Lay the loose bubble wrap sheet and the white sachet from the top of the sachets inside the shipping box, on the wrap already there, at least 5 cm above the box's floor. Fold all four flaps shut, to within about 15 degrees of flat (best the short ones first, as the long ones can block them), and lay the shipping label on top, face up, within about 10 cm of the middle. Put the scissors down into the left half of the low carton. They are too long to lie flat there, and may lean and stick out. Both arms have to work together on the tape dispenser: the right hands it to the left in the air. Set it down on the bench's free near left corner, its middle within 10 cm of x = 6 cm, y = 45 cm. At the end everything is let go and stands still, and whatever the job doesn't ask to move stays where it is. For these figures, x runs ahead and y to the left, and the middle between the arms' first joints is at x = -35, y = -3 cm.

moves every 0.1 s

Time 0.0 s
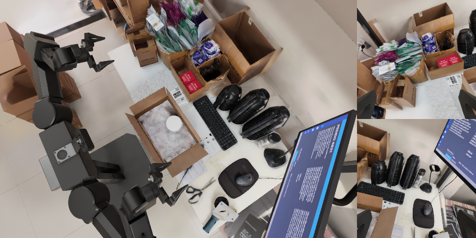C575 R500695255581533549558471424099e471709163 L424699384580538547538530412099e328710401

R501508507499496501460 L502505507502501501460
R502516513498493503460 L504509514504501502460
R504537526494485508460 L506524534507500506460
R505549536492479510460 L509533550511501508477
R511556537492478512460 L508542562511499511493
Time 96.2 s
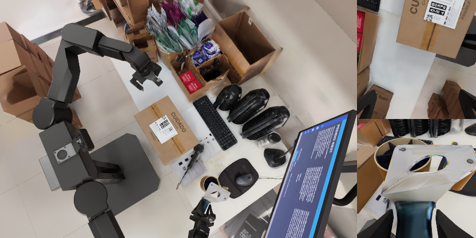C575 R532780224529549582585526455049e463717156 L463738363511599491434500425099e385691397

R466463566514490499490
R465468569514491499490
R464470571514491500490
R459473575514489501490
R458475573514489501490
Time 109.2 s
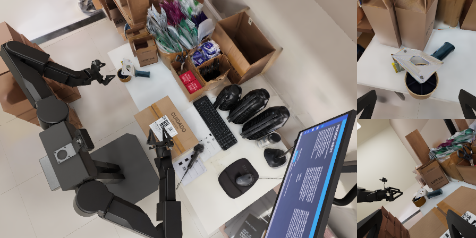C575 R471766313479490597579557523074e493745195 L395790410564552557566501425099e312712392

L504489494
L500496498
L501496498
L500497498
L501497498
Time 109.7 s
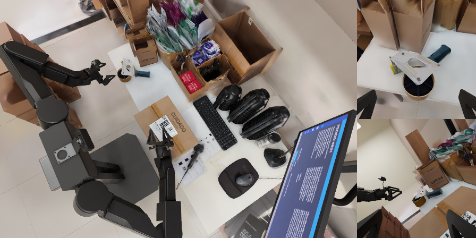C575 R471766313479490597579557523074e493745195 L395788408565551556566500425099e311712392

hold
hold
hold
hold
hold
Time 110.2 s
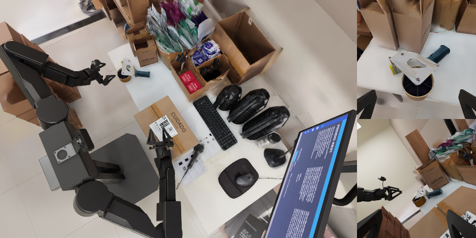C575 R471766313479490597579557523074e493745195 L396788408565551556565500424099e311712392

hold
hold
hold
hold
hold
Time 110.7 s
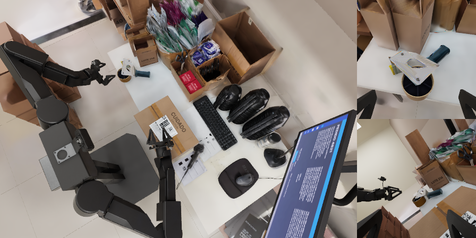C575 R471766313479490597579557523074e493745195 L396788408565551556565500424099e311712392

hold
hold
hold
hold
hold
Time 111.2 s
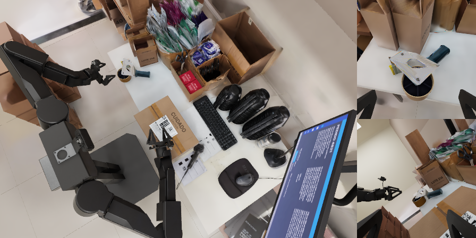C575 R471766313479490597579557523074e493745195 L396788408565551556565500424099e311712392

done
